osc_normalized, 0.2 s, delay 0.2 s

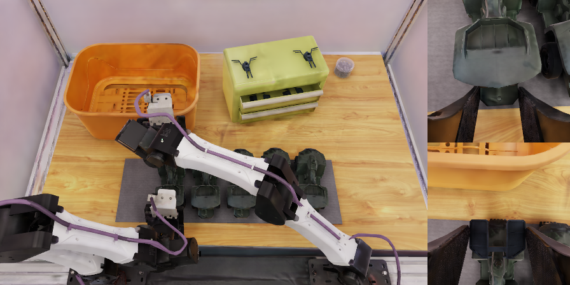R 324 162 135, 79 2 -61, 4 -100 2, 63. L 150 155 42, 91 -4 -41, -5 -100 -1, 43. Camera -183 21 969, 51 2 -86, 1 -100 -1

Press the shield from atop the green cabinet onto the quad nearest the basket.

[0.000, 0.000, 0.000, 0.000, 0.000, 0.000, -0.16, 0.000, 0.000, 0.000, 0.000, 0.000, 0.000, 0.32]
